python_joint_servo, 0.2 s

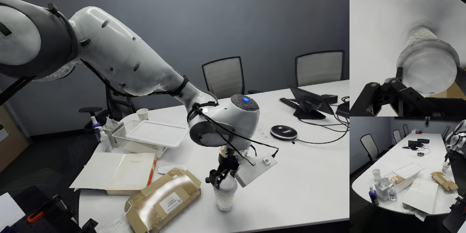R joints -24 52 -16 -89 34 135 -123, 557 -393 131, 9 16 -98, -89 46 -1, 73. Camera 118 -520 653, 72 51 -47, 52 -85 -12
arm.servo_j([-0.420, 0.904, -0.287, -1.562, 0.585, 2.358, -2.153])
arm.gripper.move(0.073)

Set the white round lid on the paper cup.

arm.servo_j([-0.422, 0.913, -0.288, -1.549, 0.584, 2.343, -2.144])
arm.gripper.move(0.034)
